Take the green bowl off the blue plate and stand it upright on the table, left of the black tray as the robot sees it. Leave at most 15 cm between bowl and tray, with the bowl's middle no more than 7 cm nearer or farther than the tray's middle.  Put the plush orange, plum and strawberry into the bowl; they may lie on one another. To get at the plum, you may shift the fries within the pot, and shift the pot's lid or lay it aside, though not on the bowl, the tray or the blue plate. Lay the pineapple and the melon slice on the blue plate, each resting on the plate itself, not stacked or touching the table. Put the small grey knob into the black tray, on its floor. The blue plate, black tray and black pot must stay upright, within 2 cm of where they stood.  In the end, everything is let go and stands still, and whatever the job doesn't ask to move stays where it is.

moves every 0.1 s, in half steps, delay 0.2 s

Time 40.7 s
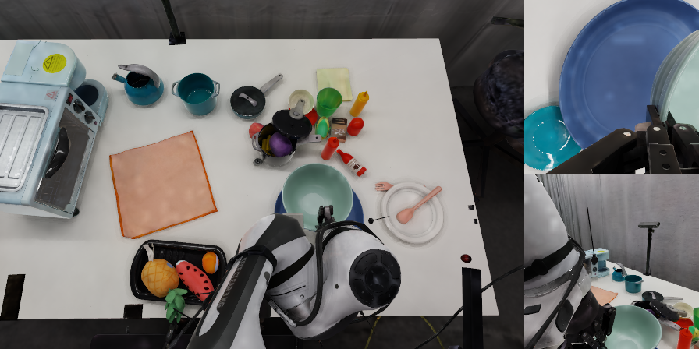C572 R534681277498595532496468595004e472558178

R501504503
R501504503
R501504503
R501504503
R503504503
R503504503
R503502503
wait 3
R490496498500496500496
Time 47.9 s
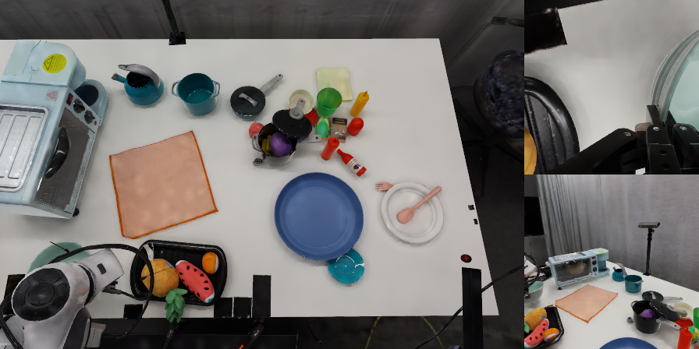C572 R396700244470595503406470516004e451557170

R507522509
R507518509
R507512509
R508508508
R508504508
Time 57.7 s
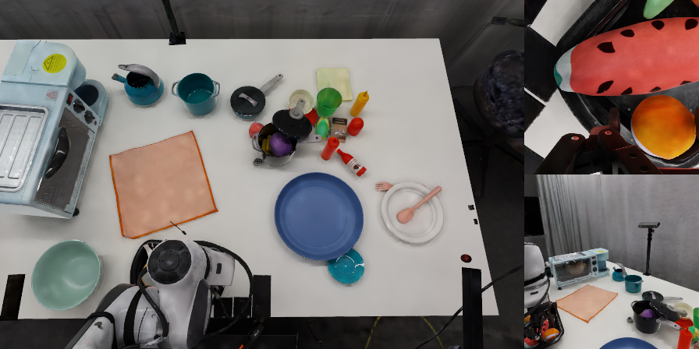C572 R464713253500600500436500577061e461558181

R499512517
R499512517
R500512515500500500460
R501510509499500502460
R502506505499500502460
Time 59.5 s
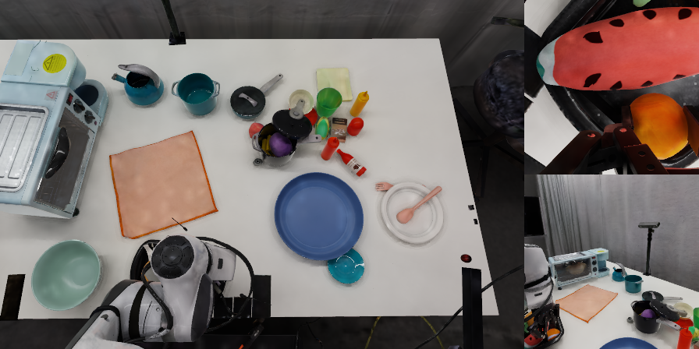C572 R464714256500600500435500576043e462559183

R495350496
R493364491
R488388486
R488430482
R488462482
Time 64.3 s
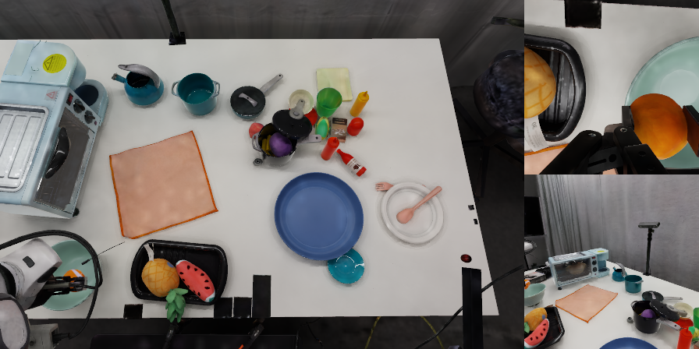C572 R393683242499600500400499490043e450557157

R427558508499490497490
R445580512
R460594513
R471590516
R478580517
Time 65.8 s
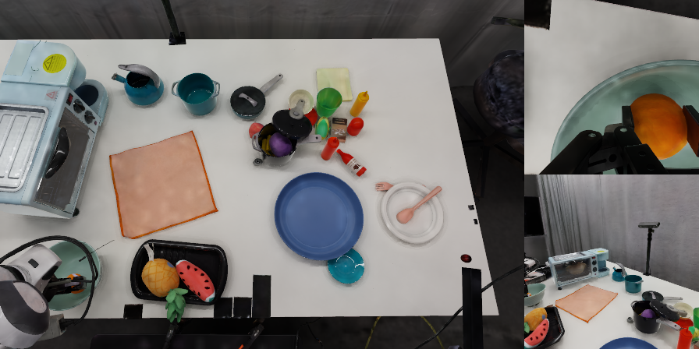C572 R382707240501600498402500480043e444561185

R484522513
R482518512
R482512512
R482510512
R482508512506502502516
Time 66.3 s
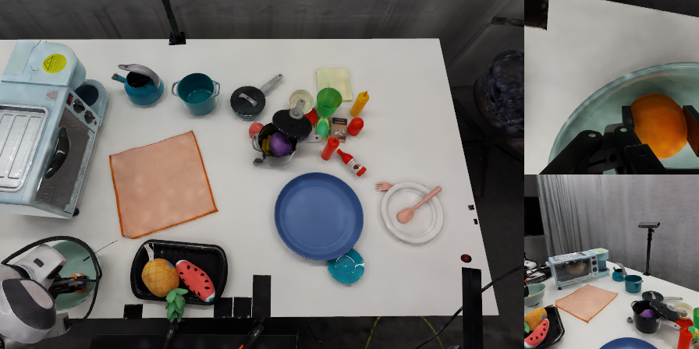C572 R382709241501600498402500481043e444562188

R482508512504502502516
R485508509503502503516
R491506507501502503509
R496504505
hold
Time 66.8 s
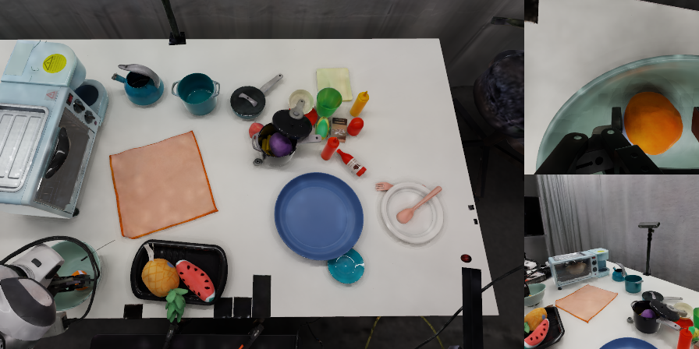C572 R380710242500600500402500481058e444563189

hold
hold
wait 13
R502500496
R502502496
R502502496
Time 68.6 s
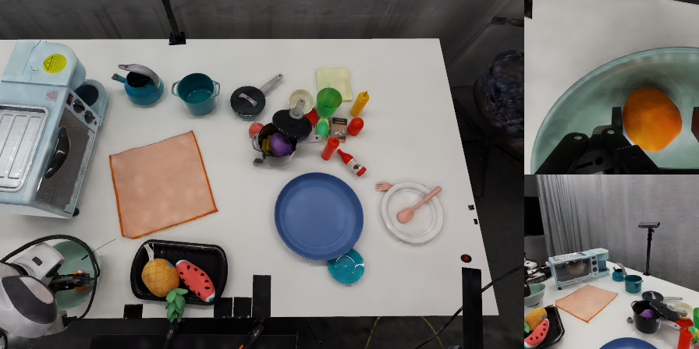C572 R379710243499600500402499482058e444563190

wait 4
R500488500
R500478500
R500450500
R503424497
R516394498
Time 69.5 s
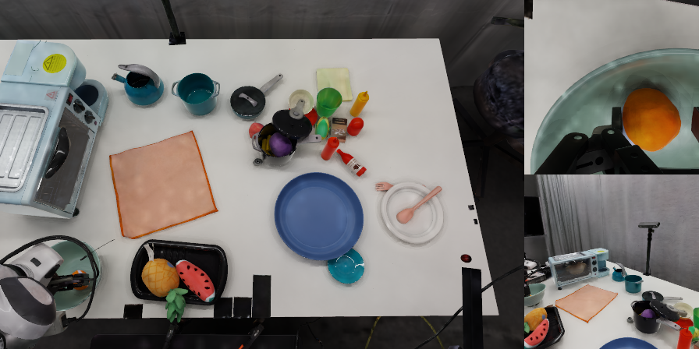C572 R379709243499600501402499481058e444562188

R529372499
R554384501499492497506
R575406501498486499506
R577438498498484499505
R590468499496478500500
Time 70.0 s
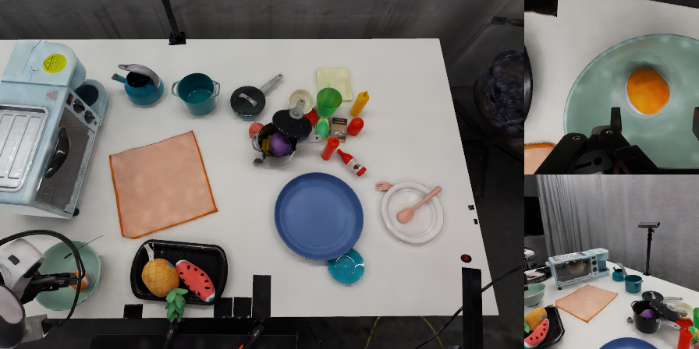C572 R382692243499600501402500481061e447558172

R594486498496472500500
R598496498495470502500
R600498499495466502500
R600498499495462502500
R585496499495464502500
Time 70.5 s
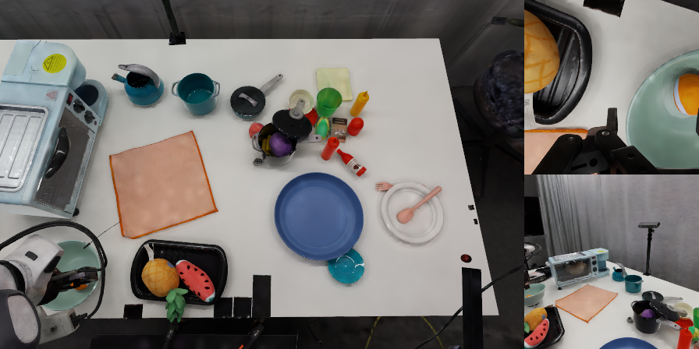C572 R398687244501600502405501467064e451557159

R583494498497462503500
R586494497497460503500
R575494497496464505500
R581494499497464503500
R586496501497462503500
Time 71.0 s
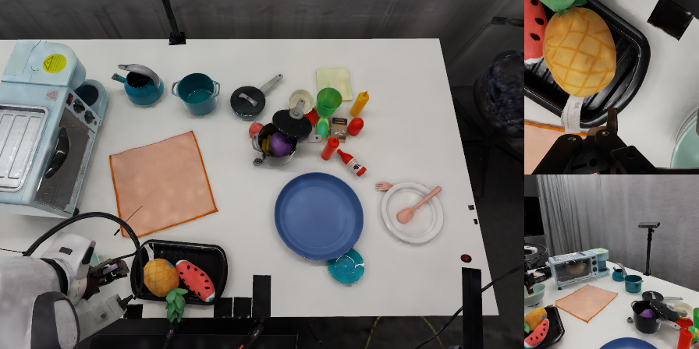C572 R415687245501600501415502447064e454557153

R580496501497464503500
R590496503497464501500
R595496505497464501500
R600496505498464499500
R602506506498468499500
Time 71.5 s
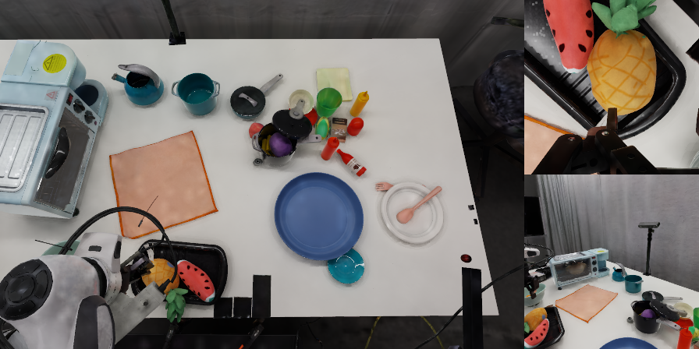C572 R429687245500600500427500431064e458557149

R596514503498474499500
R585520503498478499500
R567520506500482500500
R553524509500488500500
R541526511500492500500
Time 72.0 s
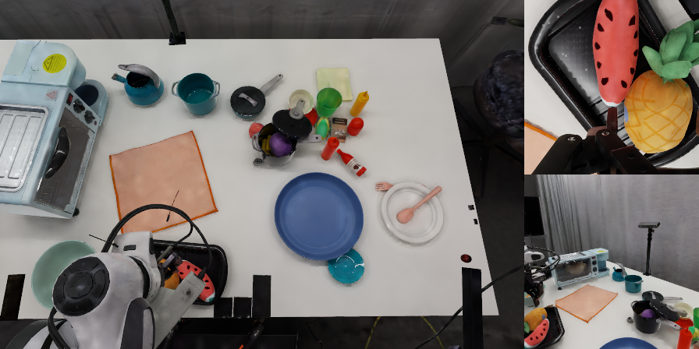C572 R444688245500600499438499421064e460557148

R536530513500494500500
R531530513
R530528512
R527526513
R525524513
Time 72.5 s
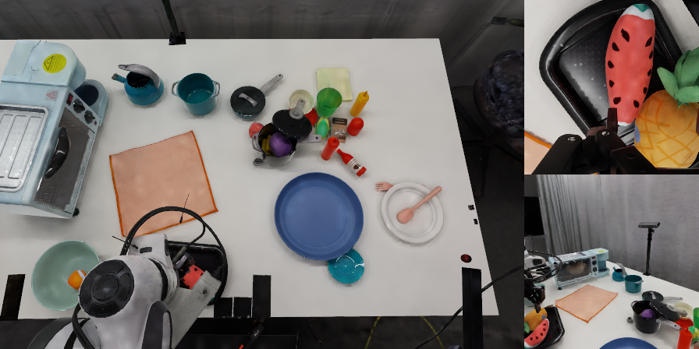C572 R451692244500600500441499419064e460557149

R525524513
R525524513
R521520513
R519516512
R516512513
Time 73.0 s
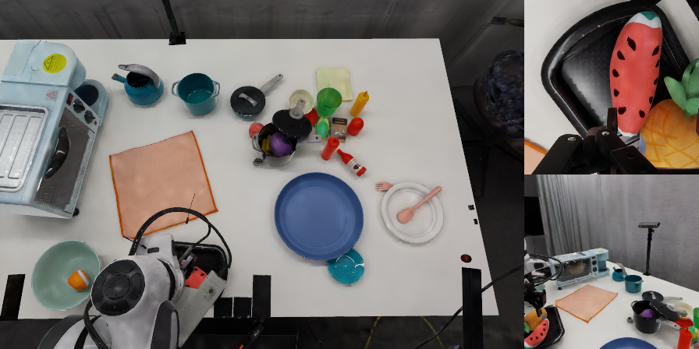C572 R453694245500600499441499419064e460556152

R514510512
R514508512
R514508512
R512508512
R509506510
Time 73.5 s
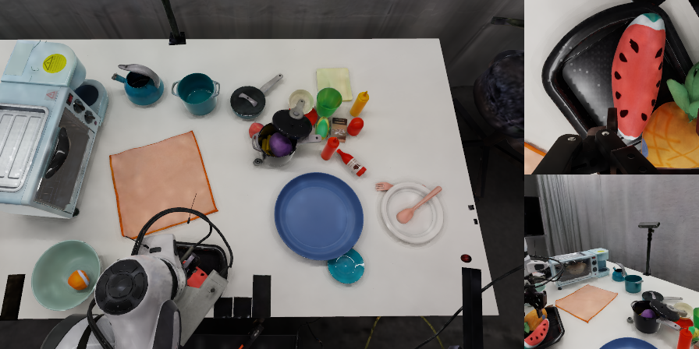C572 R453695245500600499441499419064e460556153

R505502509
R501498507
R498496504
hold
hold
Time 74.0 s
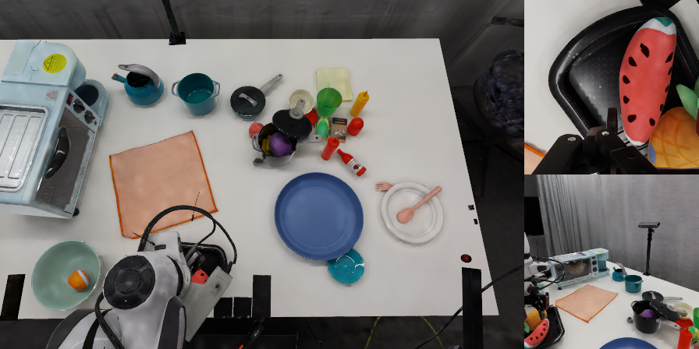C572 R455696246500600499442499418064e460556156

R499498497
R499498497
R499498497
R499498497
R499498497
R499498497
R499498497
R499498497
R499498497
R499498497
R499498497
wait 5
R504500502491502507500
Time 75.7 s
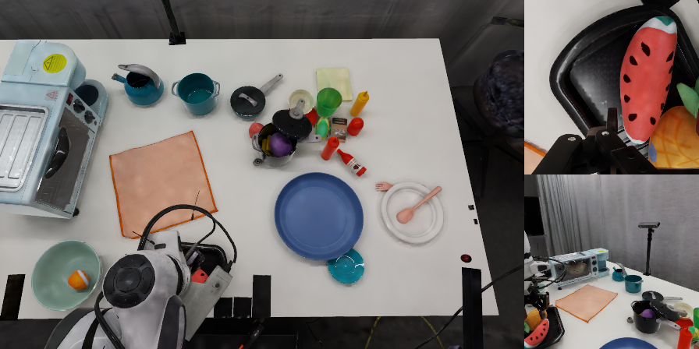C572 R455696246500600499442499418064e460556156

R507498503483506515500
R514496512473510523500
R515498521466514529500
R514512528465514531500
R517526533466512529500
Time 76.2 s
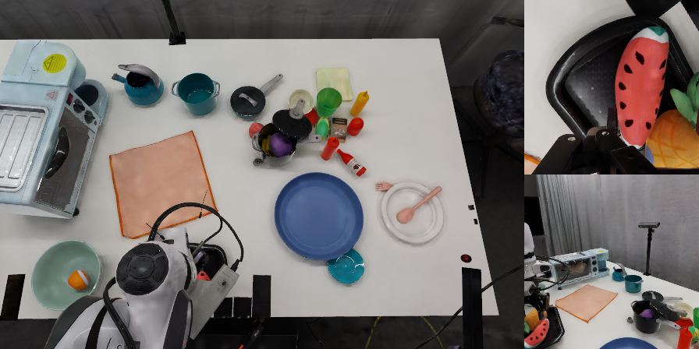C572 R457695245497600493441493420064e461556157

R509546525476508520500
R503560519486504514500
R492566510492502510500
R486564503497502507500
R485564505
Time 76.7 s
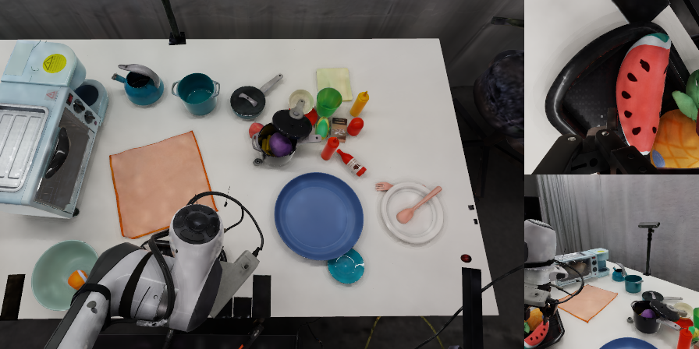C572 R461697247483596476439471427064e463557171

R482564506
R482566501
R481568499
R482566497
R484566496
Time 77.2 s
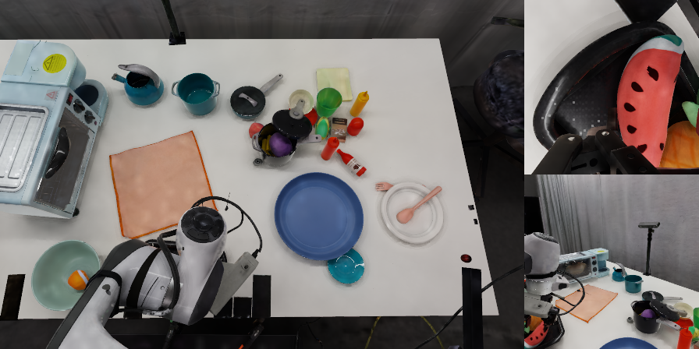C572 R459704246481595475439468427064e462558179

R486556496
R489548500
R491536501
R494526504
R494522504
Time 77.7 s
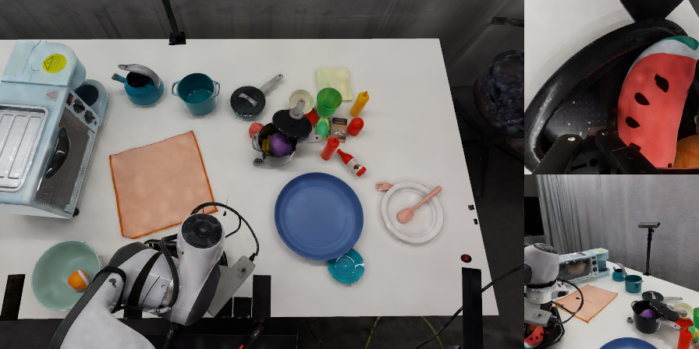C572 R457712244481595474439468427064e461559185

R493518506
R493518506
R494518504
R497518503502502501460
R498514499500502500460
